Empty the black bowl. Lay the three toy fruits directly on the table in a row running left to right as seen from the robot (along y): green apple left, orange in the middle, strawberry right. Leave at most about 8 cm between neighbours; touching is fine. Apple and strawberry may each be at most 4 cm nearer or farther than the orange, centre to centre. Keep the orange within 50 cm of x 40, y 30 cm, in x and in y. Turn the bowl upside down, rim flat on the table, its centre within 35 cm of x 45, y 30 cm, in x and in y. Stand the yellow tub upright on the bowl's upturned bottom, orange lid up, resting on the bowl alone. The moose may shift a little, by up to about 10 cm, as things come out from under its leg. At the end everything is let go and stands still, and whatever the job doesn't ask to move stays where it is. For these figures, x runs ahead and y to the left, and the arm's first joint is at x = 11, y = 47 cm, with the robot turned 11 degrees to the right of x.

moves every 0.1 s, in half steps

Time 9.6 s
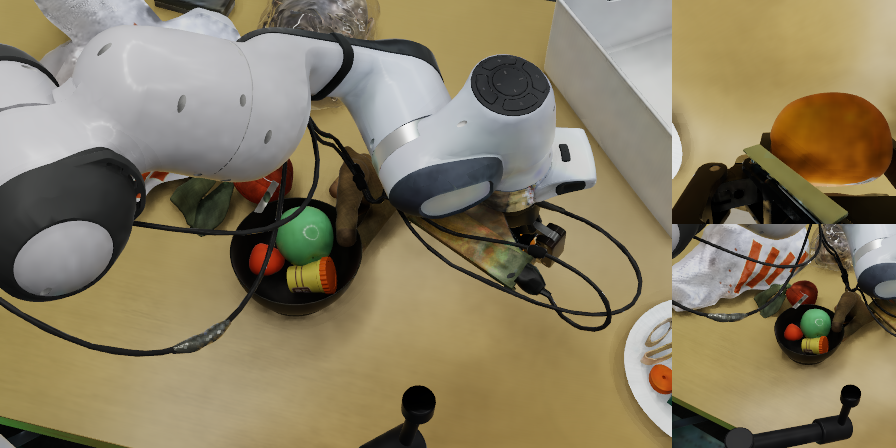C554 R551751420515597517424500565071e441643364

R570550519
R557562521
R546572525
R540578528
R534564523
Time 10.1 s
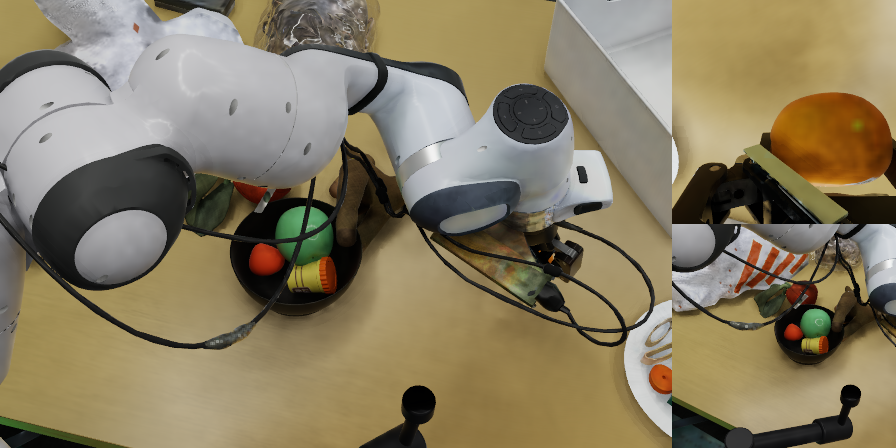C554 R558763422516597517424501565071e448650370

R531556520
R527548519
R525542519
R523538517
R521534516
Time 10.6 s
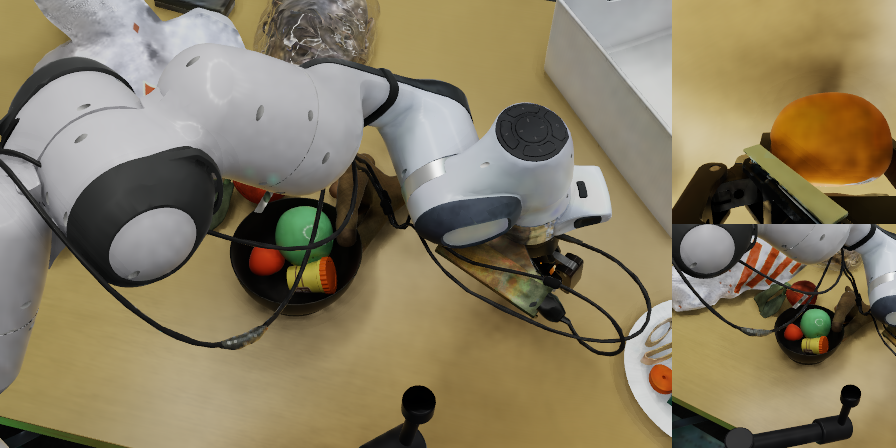C554 R560771424516597517424501565071e452655373

R520528514
R520526514
R518524514
R518524514
R518522514
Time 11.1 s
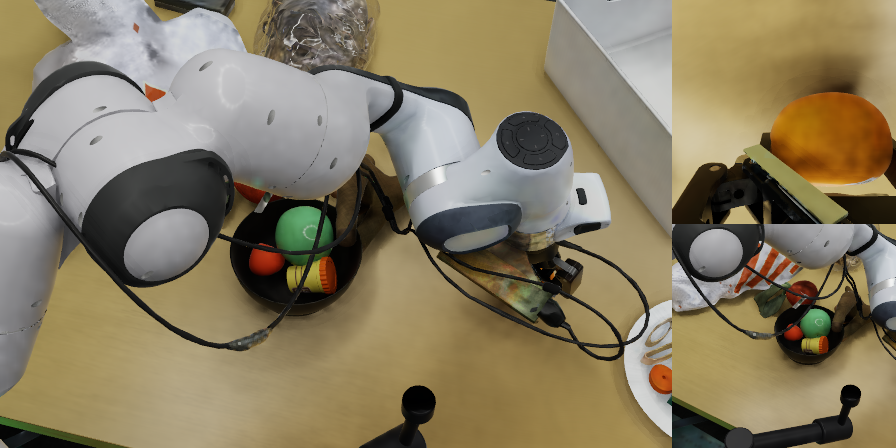C554 R561775425516597517424501565071e454658375

R516516513
R516512511
R514508511
R514506511
R513504508
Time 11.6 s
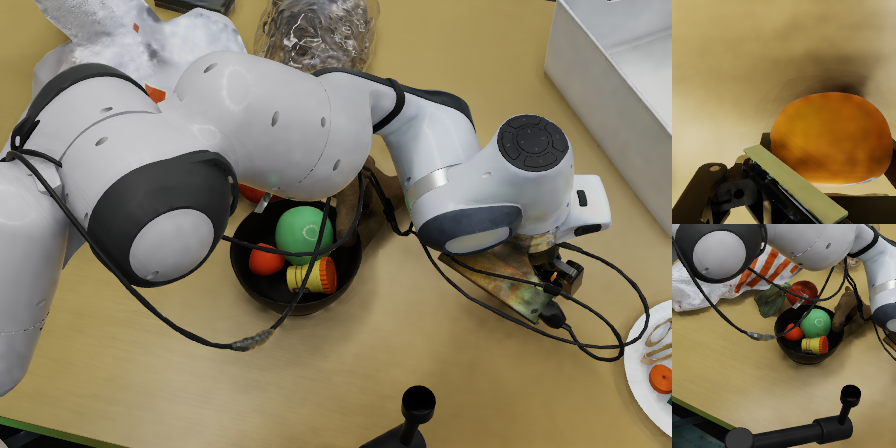C554 R561776425516597516424501565071e454658375

R513506508
R511506506
R507504505
R504504503
hold
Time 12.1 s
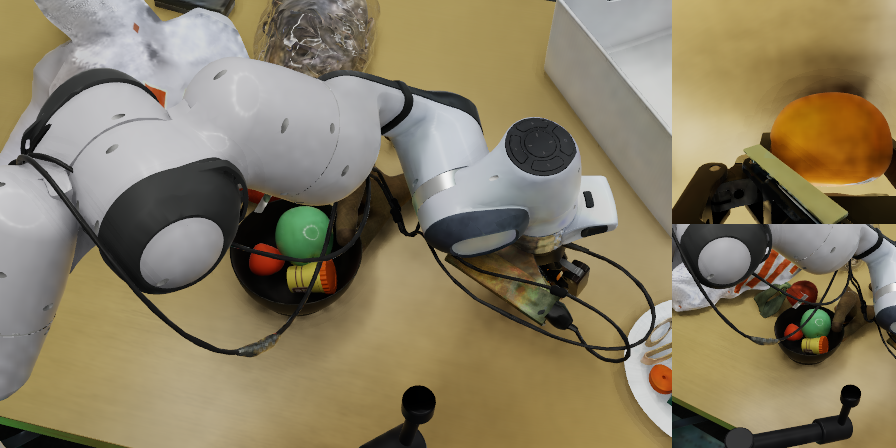C554 R563777426516597518424500565071e456660375

hold
R496500499
R494500499
R494500499
R494500499
R494500499
R494500499
R494500499
R494500499500500502514
R494500499500500502512
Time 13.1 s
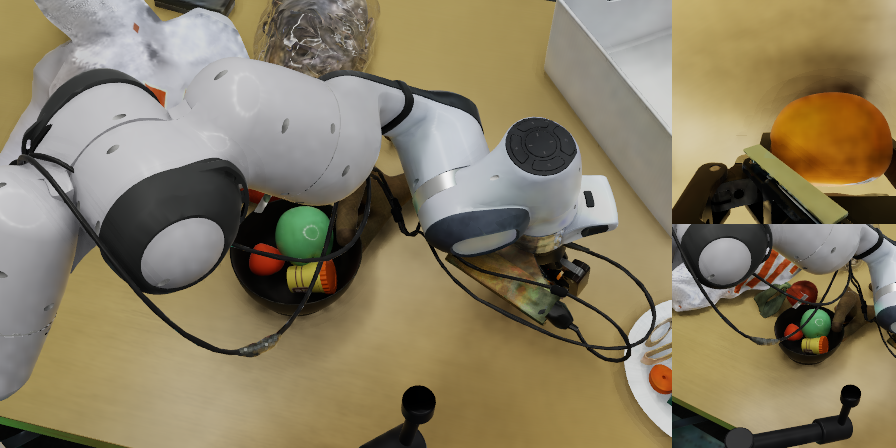C554 R563777426516597518424500565073e456660375

R496500499500500502512
R498498500500500500507
hold
hold
hold
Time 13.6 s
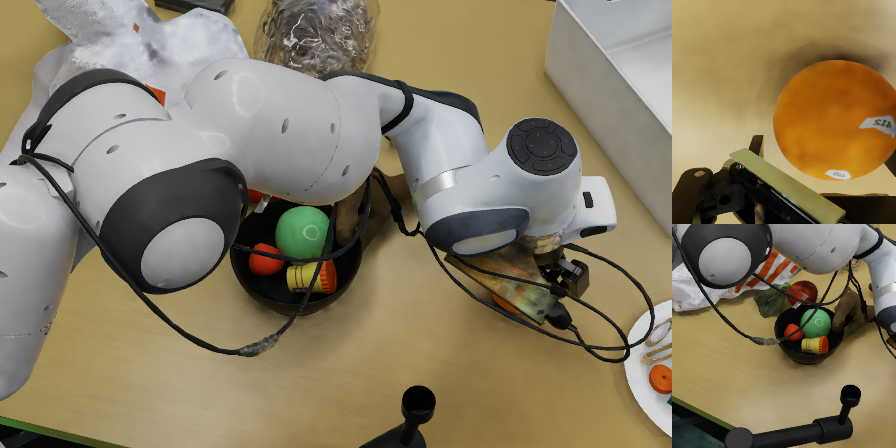C554 R563777426515597518424500564083e456660375

hold
hold
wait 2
R497466493
R492434488
R477394480
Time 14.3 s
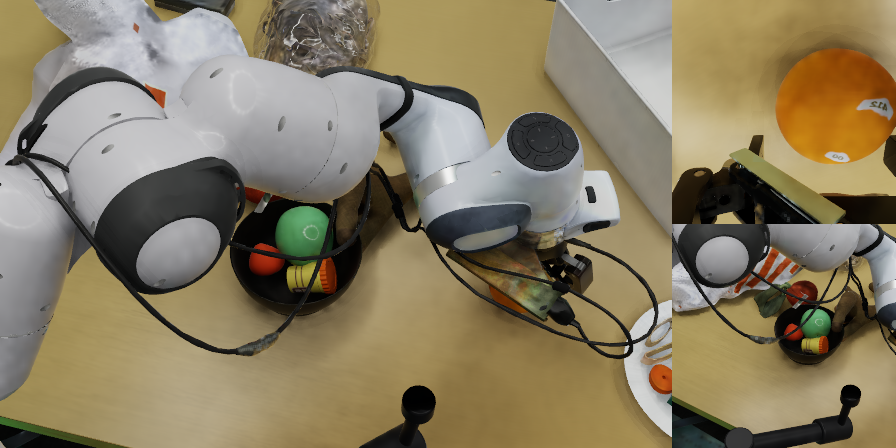C554 R563775427516597519424500565083e456659374

R461368468
R419374465495494503500
R385390464493492505500
R365432471493490505500
R360468476493490505500
